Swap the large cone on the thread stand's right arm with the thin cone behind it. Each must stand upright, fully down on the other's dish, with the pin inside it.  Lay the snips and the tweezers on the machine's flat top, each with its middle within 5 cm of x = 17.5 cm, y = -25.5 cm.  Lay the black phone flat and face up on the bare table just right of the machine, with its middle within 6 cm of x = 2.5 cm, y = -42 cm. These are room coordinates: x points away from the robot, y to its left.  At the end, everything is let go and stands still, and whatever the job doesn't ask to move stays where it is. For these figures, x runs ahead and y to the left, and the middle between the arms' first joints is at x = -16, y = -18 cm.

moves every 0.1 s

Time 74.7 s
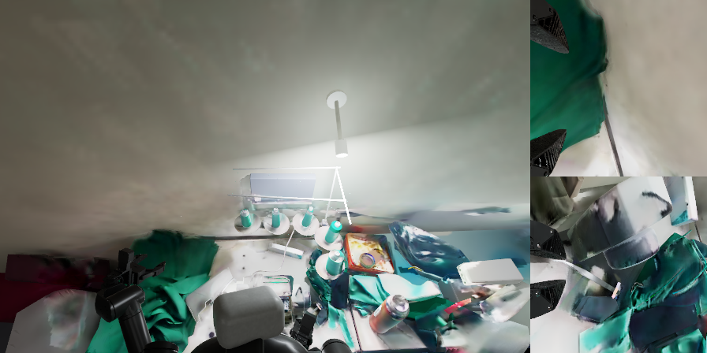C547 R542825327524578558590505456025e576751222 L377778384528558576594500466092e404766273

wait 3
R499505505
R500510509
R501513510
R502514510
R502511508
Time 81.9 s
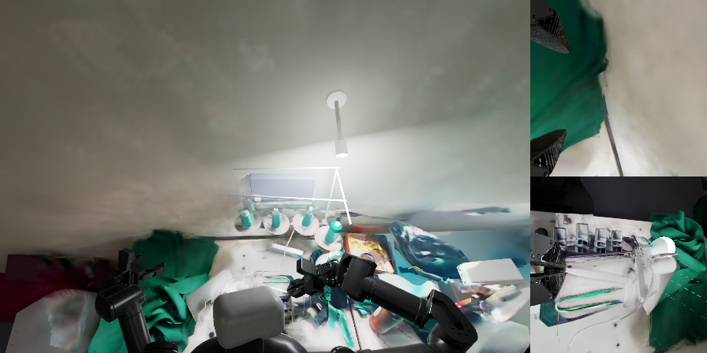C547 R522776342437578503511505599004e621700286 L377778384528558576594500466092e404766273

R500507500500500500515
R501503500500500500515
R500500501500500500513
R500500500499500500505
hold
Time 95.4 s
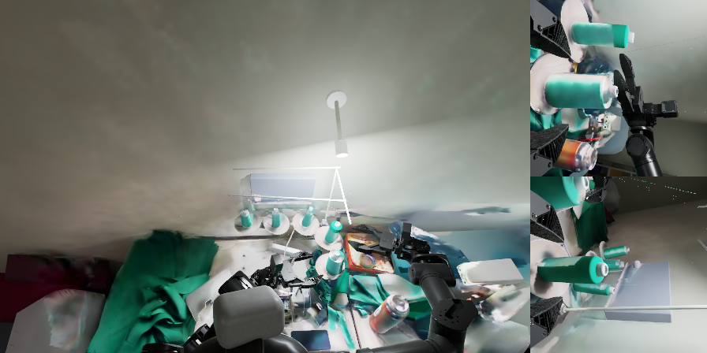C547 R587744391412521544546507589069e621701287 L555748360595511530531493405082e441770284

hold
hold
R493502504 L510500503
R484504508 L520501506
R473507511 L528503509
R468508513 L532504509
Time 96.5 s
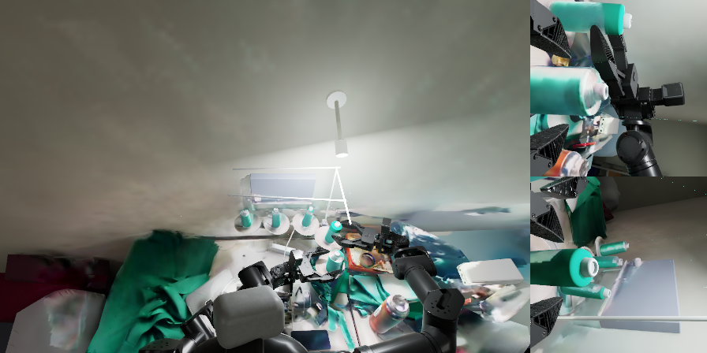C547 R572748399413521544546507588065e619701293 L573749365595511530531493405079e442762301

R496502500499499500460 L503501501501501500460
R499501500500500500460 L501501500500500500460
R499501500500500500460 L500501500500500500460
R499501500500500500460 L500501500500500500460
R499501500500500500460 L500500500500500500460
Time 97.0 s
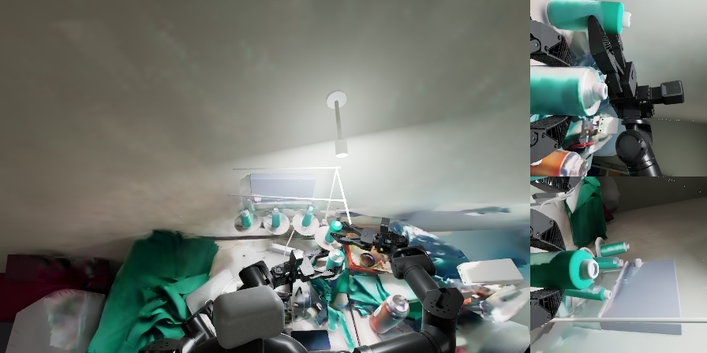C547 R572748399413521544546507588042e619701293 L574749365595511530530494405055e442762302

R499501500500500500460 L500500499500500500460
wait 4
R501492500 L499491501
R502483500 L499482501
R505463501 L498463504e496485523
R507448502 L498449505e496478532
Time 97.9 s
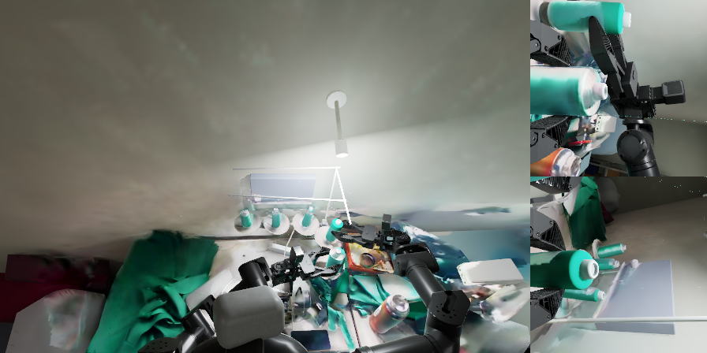C547 R572741399413522543546509588042e620699290 L573742365595512529530492405055e442759306

R508439503 L497441506
R508440502 L497442505
R513454489 L491453517502498499490e493473530
R519468476 L484467529502496499490e488476525
R521486464 L480486543501494500490
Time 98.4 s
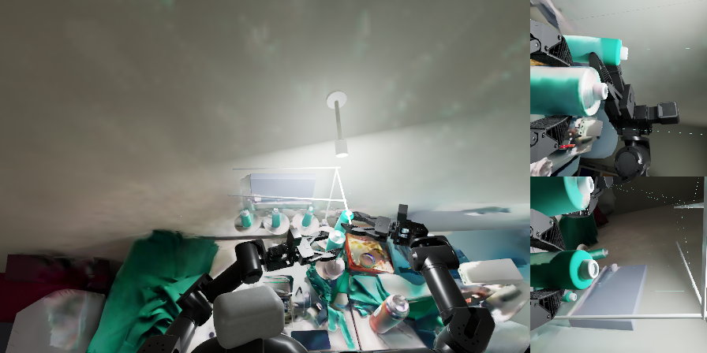C547 R578721392412522543546508589042e622697280 L569722373594511532533493406055e440747320

R517494459502499500490 L482494547501494500490
R502499457 L496497547501493500490
R489500458 L510497546500493500490
R478500461 L523497538500495499490e510465524
R475500465 L526499536501496500490
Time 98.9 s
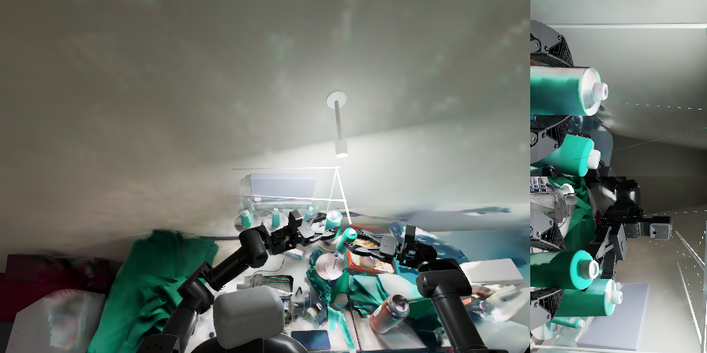C547 R574722372412521543545507589042e623701260 L573720394591509541542492410055e442737327

R480499474 L519503527501497502490
R487499482 L512503519501497502490
R495499492 L506500508
R500499498 L502500503
R502498500 L500498501
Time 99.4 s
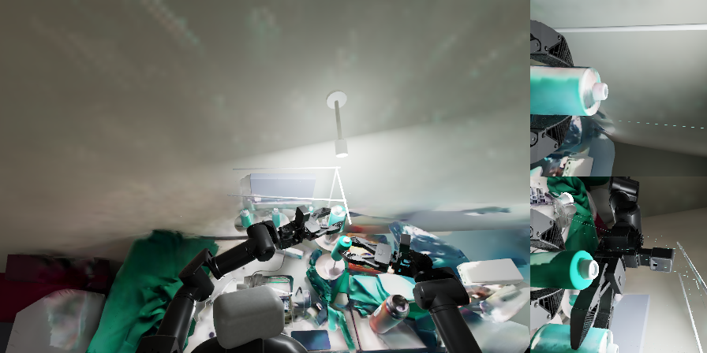C547 R569723366412521542545507589042e622703253 L577722400589511544545494411055e443726333

R502498500 L500497501
R502498500 L500496501
R502498500 L500497501
hold
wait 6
R499506501 L500506500
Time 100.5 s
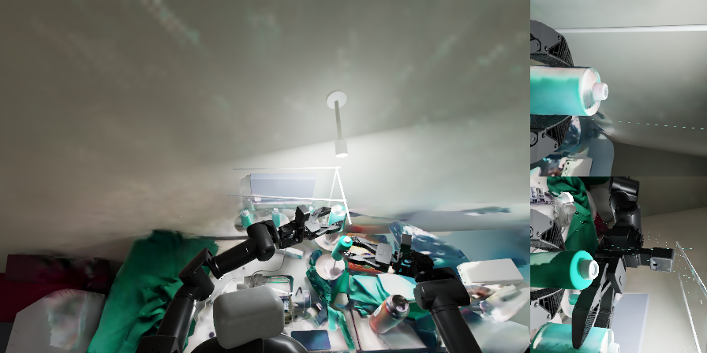C547 R570722366412521543545506589042e622703253 L577721400589510544545494411055e443726333

R498511502 L501512500
R497517501 L501520498
R497519500 L500524497
R498528499 L499531498e496506498
R498535498 L498540499e496509496
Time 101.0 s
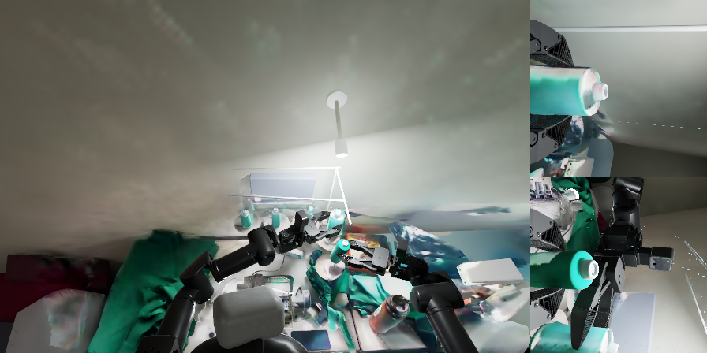C547 R569731366412520543545505589042e622703254 L577730400589509544545493411055e443729332

R498540497 L497546499
R498540498 L498545497
R498533498 L498536498
R498526498 L499528498
R498517499 L500517498
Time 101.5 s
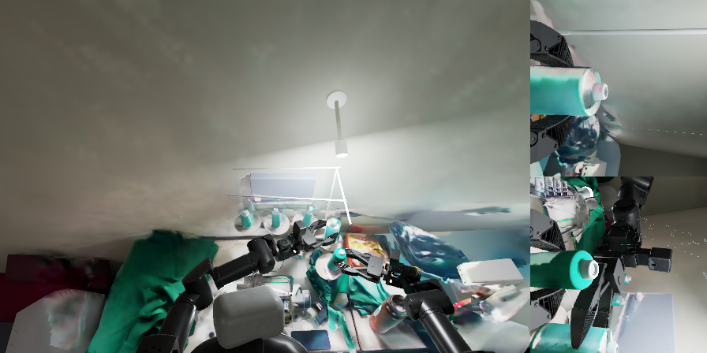C547 R569746366412521543545506589042e623704257 L576745400589510545545494411055e443735329

R498513499 L501514497
R499507499499499500527 L501509498500501501528
R499504500499499500527 L500506498500501501528
R499501500499500500525 L500503498500500500525
R499501500500500501512 L500503498500500500512e498495503
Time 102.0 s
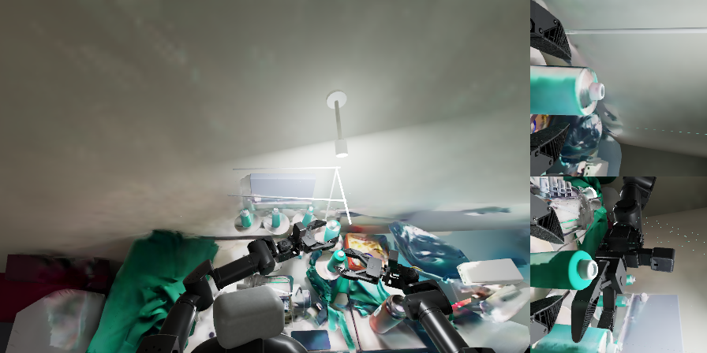C547 R569749366412521542545507589066e623704259 L576747400589510544545493411080e443736328

L500504498e498495503
R499502500 L499505500
L499503500
hold
hold
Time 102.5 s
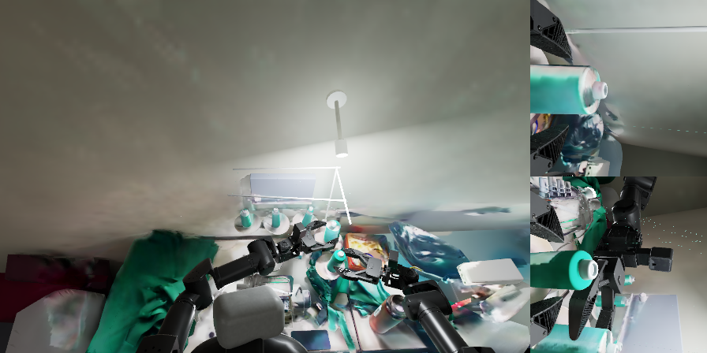C547 R569749366412521542545507589068e623704259 L576748399589510544545494411082e442735329

hold
hold
hold
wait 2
R509498495 L491499496
R518496491 L482498491
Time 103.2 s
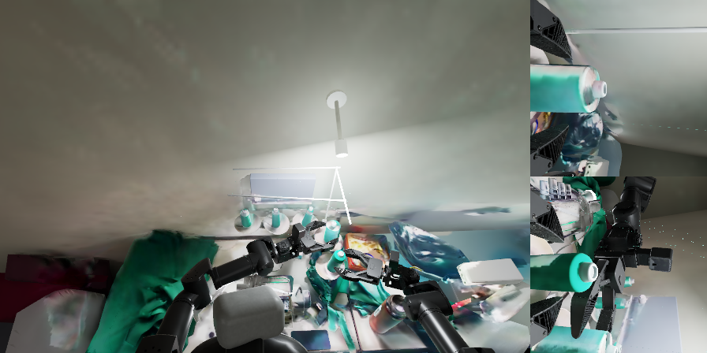C547 R570748364411520542544507590068e623704258 L574747398589510544545494411082e439735329

R533493487 L469498485
R541490484 L462498479
R542490485 L461498479
R538491486 L464498480
R527494490 L475498486
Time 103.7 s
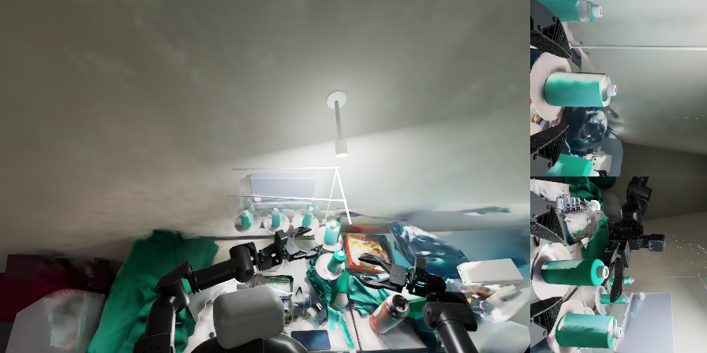C547 R587745356411520542544507590068e622704252 L557746390589510544545494411082e420736327

R519496494 L484499492
R509497497 L493499496
R504498500 L497500499
hold
hold
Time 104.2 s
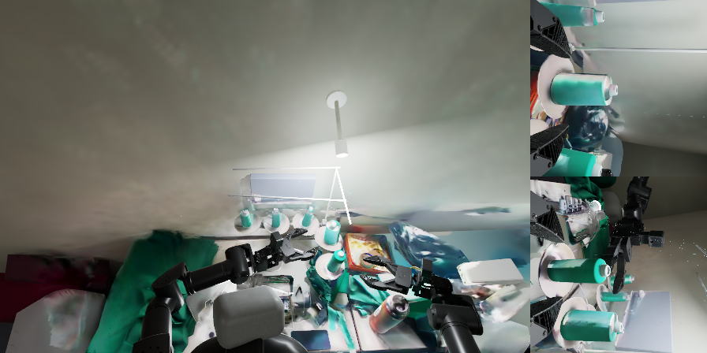C547 R590744355412521542544507589068e622704251 L554745388589510544545494411082e416736326

hold
hold
hold
hold
hold
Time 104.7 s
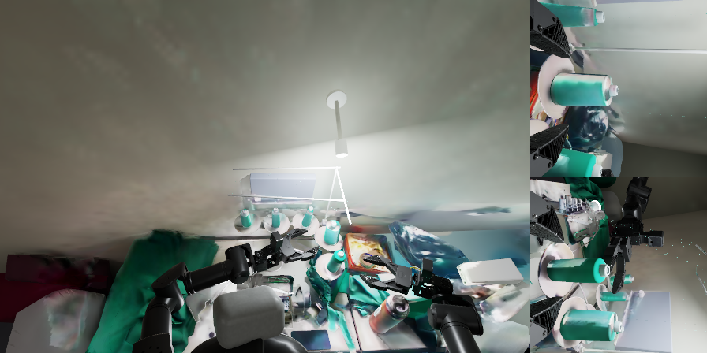C547 R591744355412520542544507589068e622704251 L554746388589510544545494411082e416736326

hold
hold
hold
hold
hold
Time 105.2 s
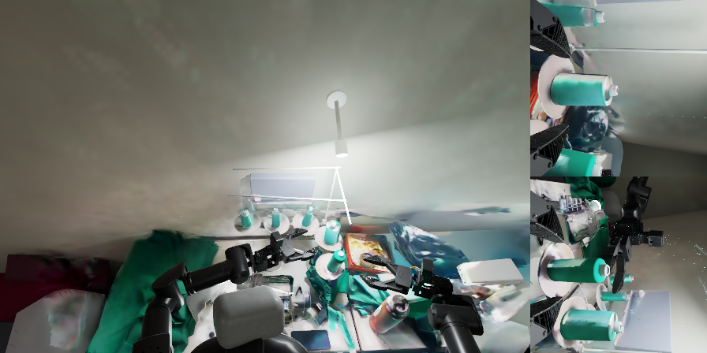C547 R591744355412520542544507589068e622704251 L554746388589510544545494411082e416736326

done
